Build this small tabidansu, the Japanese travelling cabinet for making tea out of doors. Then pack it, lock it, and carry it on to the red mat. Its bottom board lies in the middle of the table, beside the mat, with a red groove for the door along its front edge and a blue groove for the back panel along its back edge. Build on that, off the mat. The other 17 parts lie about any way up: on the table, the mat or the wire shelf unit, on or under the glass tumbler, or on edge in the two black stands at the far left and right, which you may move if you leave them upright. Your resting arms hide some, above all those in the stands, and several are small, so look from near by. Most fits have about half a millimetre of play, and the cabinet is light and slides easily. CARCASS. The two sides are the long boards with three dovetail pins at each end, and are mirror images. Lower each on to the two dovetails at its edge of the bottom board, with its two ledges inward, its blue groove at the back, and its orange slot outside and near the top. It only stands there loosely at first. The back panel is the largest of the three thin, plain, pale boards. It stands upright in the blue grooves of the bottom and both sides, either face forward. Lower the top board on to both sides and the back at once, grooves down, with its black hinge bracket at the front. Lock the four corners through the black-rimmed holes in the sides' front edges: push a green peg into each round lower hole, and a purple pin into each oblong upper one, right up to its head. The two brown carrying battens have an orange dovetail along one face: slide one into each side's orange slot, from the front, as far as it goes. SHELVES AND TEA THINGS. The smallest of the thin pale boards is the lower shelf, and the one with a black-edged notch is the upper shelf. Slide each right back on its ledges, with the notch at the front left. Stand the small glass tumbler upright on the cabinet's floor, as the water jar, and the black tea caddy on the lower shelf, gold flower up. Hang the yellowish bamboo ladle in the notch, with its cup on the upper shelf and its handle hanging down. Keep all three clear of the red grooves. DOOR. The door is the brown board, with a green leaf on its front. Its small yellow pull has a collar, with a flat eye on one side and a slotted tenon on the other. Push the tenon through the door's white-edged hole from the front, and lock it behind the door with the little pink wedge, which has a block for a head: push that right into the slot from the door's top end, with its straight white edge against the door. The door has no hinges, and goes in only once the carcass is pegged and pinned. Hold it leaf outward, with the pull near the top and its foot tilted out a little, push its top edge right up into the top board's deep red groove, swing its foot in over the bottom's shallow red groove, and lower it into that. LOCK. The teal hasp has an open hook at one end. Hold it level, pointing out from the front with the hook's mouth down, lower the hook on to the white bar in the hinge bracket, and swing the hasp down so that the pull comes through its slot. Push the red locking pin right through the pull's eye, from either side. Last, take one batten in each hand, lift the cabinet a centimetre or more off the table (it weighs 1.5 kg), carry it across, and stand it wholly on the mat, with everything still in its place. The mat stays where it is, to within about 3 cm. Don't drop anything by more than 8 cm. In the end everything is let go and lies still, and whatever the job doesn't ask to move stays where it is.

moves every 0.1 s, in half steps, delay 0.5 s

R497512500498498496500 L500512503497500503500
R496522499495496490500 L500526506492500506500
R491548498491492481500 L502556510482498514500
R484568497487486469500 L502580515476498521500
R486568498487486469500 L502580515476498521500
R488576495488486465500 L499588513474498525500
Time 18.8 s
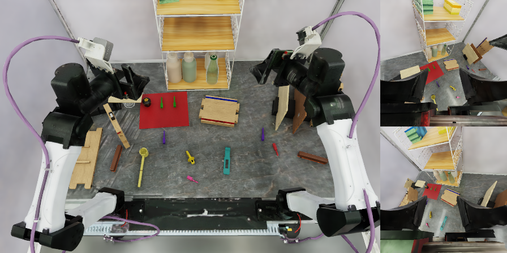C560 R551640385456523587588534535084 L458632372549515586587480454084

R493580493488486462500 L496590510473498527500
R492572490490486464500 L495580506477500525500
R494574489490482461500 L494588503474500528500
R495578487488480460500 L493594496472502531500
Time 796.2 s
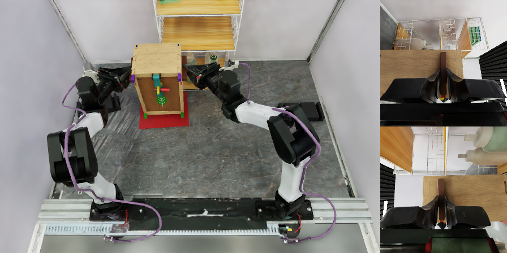C560 R492673417441497581497600502017 L440671415542499591501400498017

R492546503495500493490 L494560503490500493490
R493546502495500493490 L496562502490500493490
R493550502495500493490 L496564502488500495490
R493552502494500492490 L496568502487500494490
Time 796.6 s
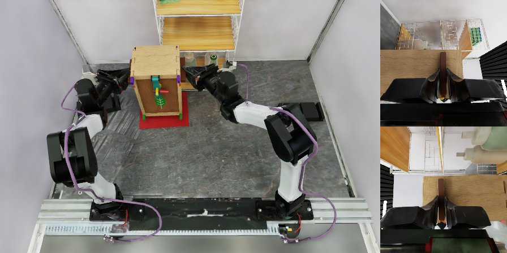C560 R491676417440497580497600501017 L439673414541499591502400498017

R494554500494500492490 L496568502487500494490
R494554500494500492490 L496570502487500494490
R494556500494500492490 L496570502487500494490
R496556499494500492490 L499572501486502495490
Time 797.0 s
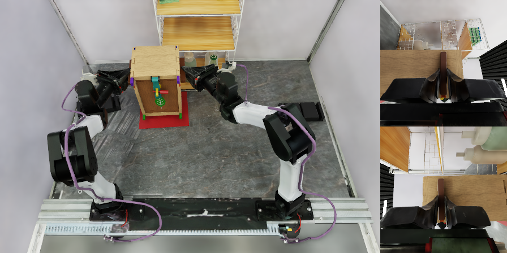C560 R490676417440496580497600502017 L439674414541497591502400496017

R496556499494500492490 L499572501484502494490
R496556499494500492490 L497572500484502494490
R497558497494500492490 L499572499484502494490
R497560497492500490490 L499574499484502494490
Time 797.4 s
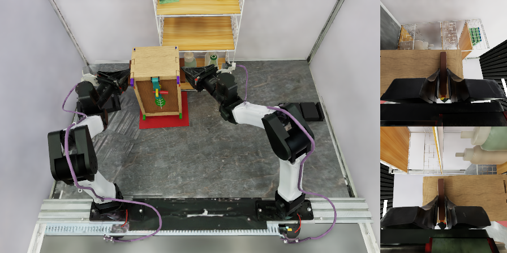C560 R490677418440496580497600502017 L439675414541497591502400495017

R496558496492500490490 L499572499484502494490
R498556496492500490490 L499570499484502494490
R498554496492500490490 L500568497484502494490
R498554496492500490490 L500568497484502494490
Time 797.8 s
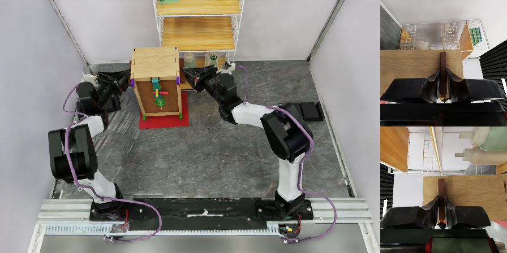C560 R490678418440496580496600503017 L439676414541496591502400495017

R497554494494500492490 L500568497484502494490
R498550496494500492490 L499562499484502494490
R497534497495500493490 L499544499488502495490
R499516499 L501522499493500496490
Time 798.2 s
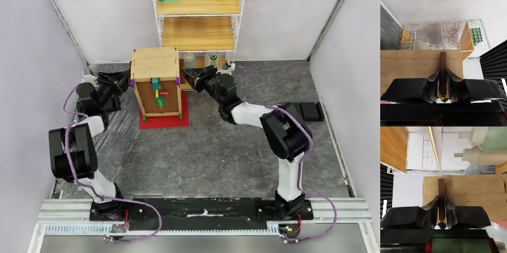C560 R490679418440496580497600503017 L438676414541496591502400495017

R500516500 L501520499491500498490
R500516500 L503520500491500498490
R500516500 L503520500491500498490
R500516500 L503520500491500498490
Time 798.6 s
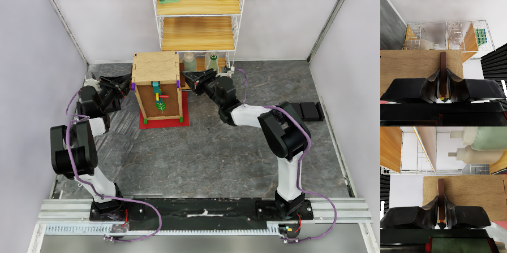C560 R490683417440498580498600501017 L438682414541499591501400498017

R500516500 L503520500491500498490
R500516500 L501518501493500499490
R500514500 L500518500493500499490
R500514500 L500518500493500499490
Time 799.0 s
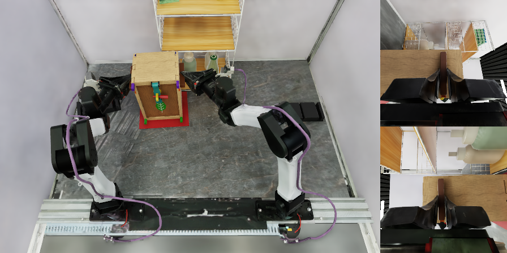C560 R490683417440498580499600501017 L438682414541498591500400498017

R500514500 L500516500493500499490
R500514500 L500516500493500499490
R500514500 L500516500493500499490
R500514500 L500516500493500499490
R500512500 L500516500493500499490
R500512500 L500514500494500500490
R500512500 L500514500494500500490
R500512500 L500514500
R501512499 L500514500
R500512500 L500512500
R500512500 L501512499
R501512499 L500512500
R500512500 L500512500
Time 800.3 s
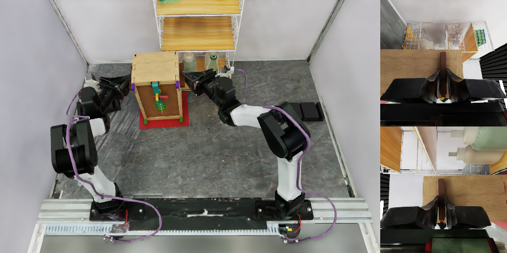C560 R490683417440498580499600501017 L438682414541498591499400499017

R500512500 L500512500
R500510500 L501512499
R500508500 L501510499
R501508499 L501510499
R500508500 L501508499
R500508500 L501508499
R500508500 L500508500
R501508499 L500508500
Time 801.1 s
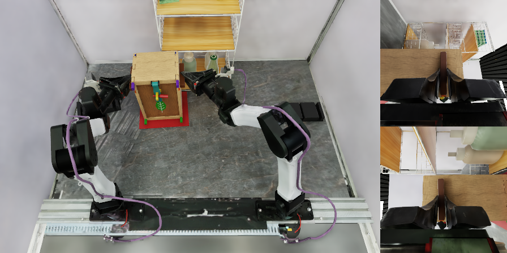C560 R490684417440499580499600501017 L438683414541499591499400499017

R500508500 L500508500
R500508500 L501508499
R500508500 L501508499
R500508500 L500508500
R501508501 L500508503
R500508503 L500506503
R500506503 L500506506
R499506504 L500506506
R500506506 L499506507
R500506506 L499506510
R499506507 L498504511
R497506506 L499504510
R497506506 L498506509
R497506506 L498504509
R497506506 L498504509
R496506504 L498504509
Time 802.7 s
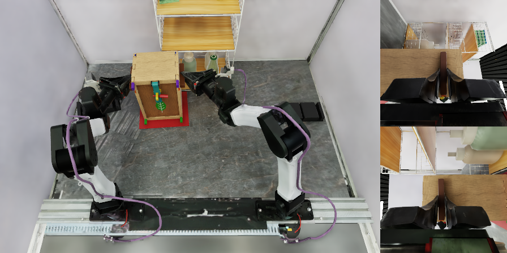C560 R490684417440499580499600501017 L438683414541499591499400499017

R496504504 L498504509
R497504503 L497504506
R497504503 L499504504
R499504501 L499504504
R497504500 L499504504
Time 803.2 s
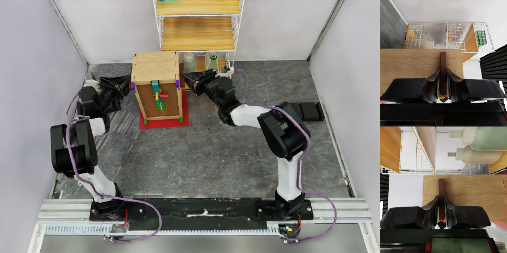C560 R490684418440499580500600500017 L438683415541500591499400500017

R499504501 L496504504
L496504504
L497504503
L499504504
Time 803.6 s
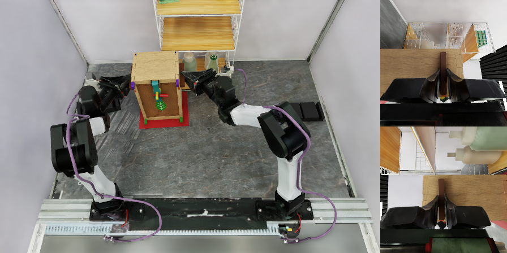C560 R489684418440500580500600500017 L438683415541500591499400500017

L499504504
L499504504
L497502503
L497504503
R500504500500500500530 L499504504499498501529
R501504501500500500530 L499504504499498501529
R501502501500500500527 L497502503500498500527
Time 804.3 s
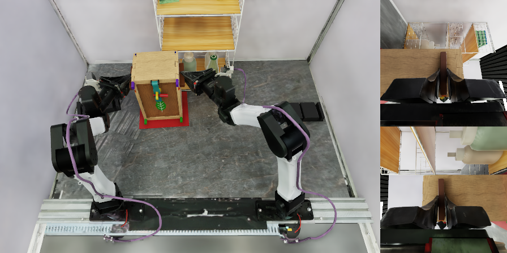C560 R489684418440500580500600500017 L438683415541500591499400500017

R503480497 L499478501508498500500
R501476496 L499476501508498500500
R501476496 L499478501508498500500
R503476497 L499478501508498500500
R503476497 L499478501508498500500
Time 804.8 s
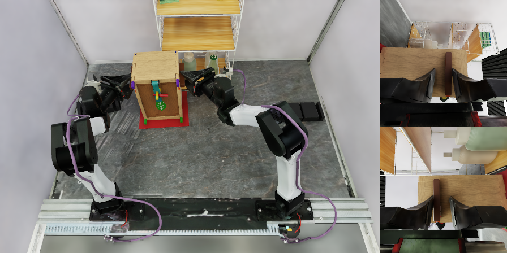C560 R489688418440502580501600498046 L438686415542504591499400504045

R503478497 L499478501508498500500
R505478491 L497478497508498500500
R509478484 L497478492508500500500
R514480464 L495478476508500500500
R517490448 L492478461508502500500
R515492433 L494478441506502500500
R509488425 L495478428506504500500
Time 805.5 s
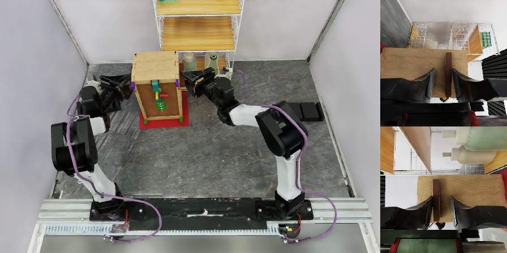C560 R489687418440502580501600498046 L438686415541504591499400504046

R502482421506502505500 L496478421507504501500
R502480429507504504500 L499480424507506501500
R505480453506506505500 L501480442507506501500
R506484473506506505500 L503480449507506501500
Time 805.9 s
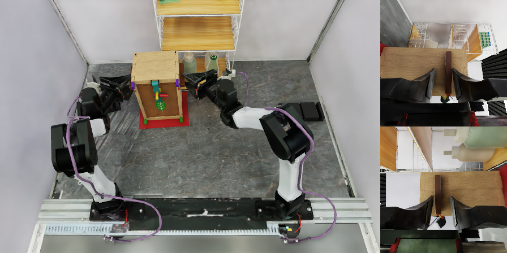C560 R492687412440504580502600497046 L438686412540503592499400504046

R508490485506508505500 L503484455506506503500
R506496487504506504500 L503486455504504501500
R505496488503506503500 L502486462504504501500
R504490493504504504500 L503488467
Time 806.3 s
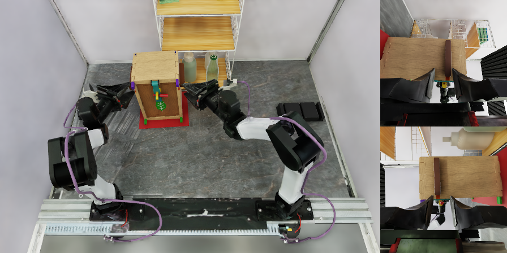C560 R491686400438503578502600498046 L437686402539503592499400504046

R501488499504504504460 L500492476
R499492501503504503460 L499494483
R496496504503504503467 L501492487501504501460
R495496506503504503495 L502492491504504501460
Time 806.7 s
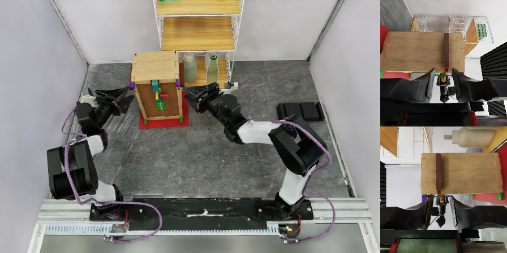C560 R492686398439503579502600498046 L438684397540502592499400502046

R490494508 L505490494504504501467
R489494509 L508488497504504501500
R491494510 L510488498504504501500
R491494510 L508488500504504501500
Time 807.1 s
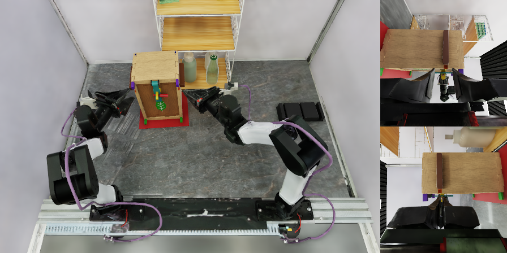C560 R492685398439502580502600499000 L438685396540502592499400503032

R492496512 L508488500504504501500
R493498510 L508488500504504501500
R493498510 L506488500
R495498509 L503488500
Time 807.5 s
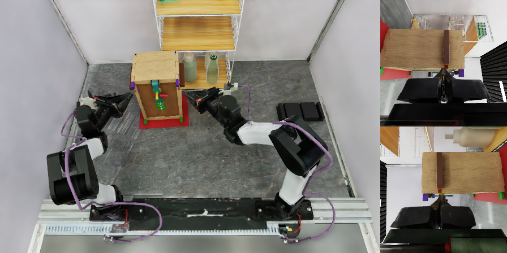C560 R491685397440502580502600499000 L438685395540503592499400503000

R495500506 L503488500
L503488500
L503488500
L501490501
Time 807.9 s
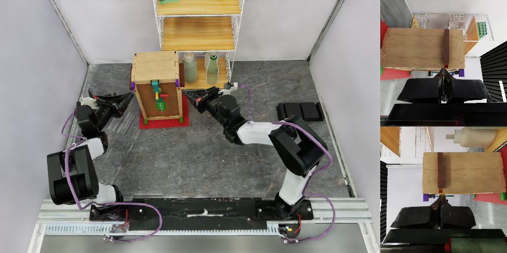C560 R491684398440501580501600500000 L438685395540503591499400503000

L501490501
L501490501
L503494500
L501496499
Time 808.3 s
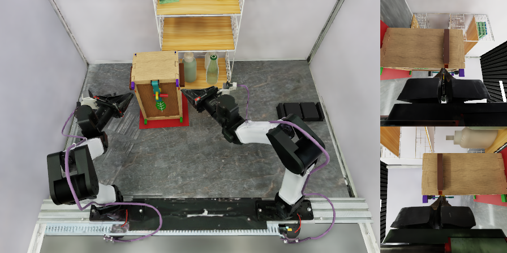C560 R490684399441500581501600500000 L438685395540503591499400503000

L503498497
hold
hold
hold
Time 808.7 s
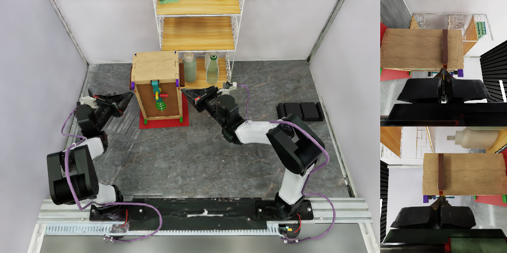C560 R490684399441500581500600500000 L438684396540502592499400502000

R500500503 L502498504
R497500506 L502496507
R496500510 L503496511
R495502514 L502496515501500501500
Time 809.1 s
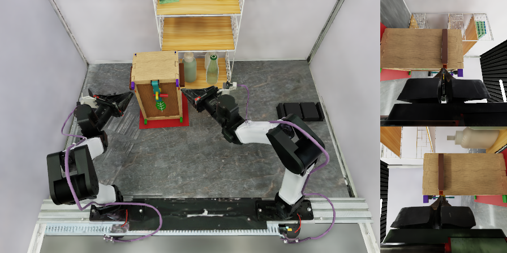C560 R490684399441500581500600500000 L439684396541502591499400502000

R496506513 L501502517
R499508510 L498506514
R500510508 L496506513
R502512507 L495504512
R500512508 L495502514
R502512507 L494504513
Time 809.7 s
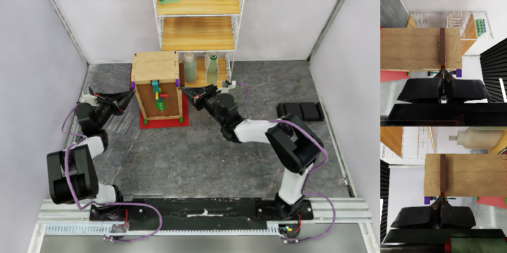C560 R489682400441498581499600502000 L440682397542500591500400501000

R500512508 L495504512
R502512510 L495504512
R502512507 L495504512
R502514504496498496500 L495504509
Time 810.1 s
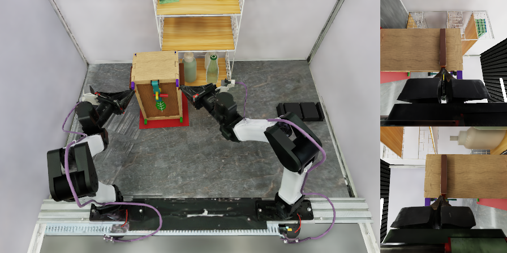C560 R489682401441498581499600502000 L440682398543501590500400501000

R503514503494498497500 L495502509
R503514503494498497500 L495502506
R503514503496498496500 L495502506
R503514503496498496500 L495504506
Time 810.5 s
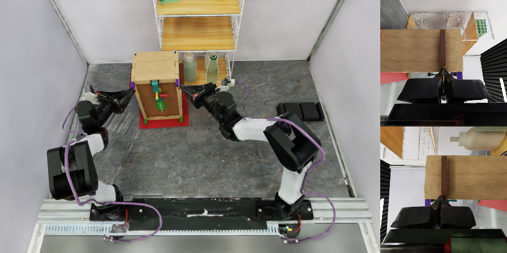C560 R489682402441498581499600502000 L440683398543501590500400501000

R503512503 L495504506
R503510503 L496502504
R501506501 L497502503
L497502503
L497502503
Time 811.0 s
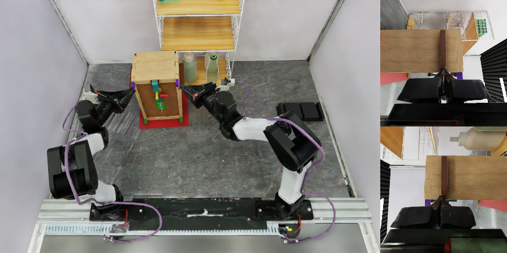C560 R489682402441498580499600502000 L440683399543501590500400501000

hold
hold
hold
hold
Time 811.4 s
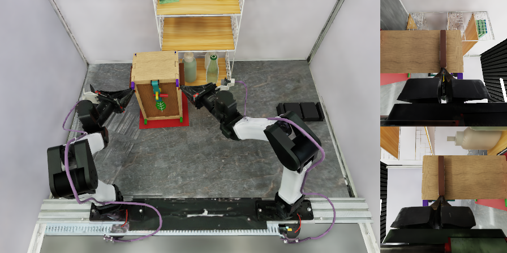C560 R489684402440501580501600500000 L440683399543501590500400501000

hold
hold
hold
hold
hold
